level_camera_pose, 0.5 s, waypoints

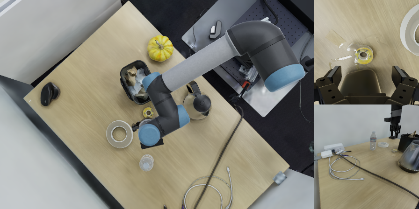R -41 1315 14, -4 98 18, -97 0 -23, 72. Camera 1476, 0 100 7, 100 0 0
R490829254496598518403500477072

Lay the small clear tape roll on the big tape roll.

R489858265484596523419500442079
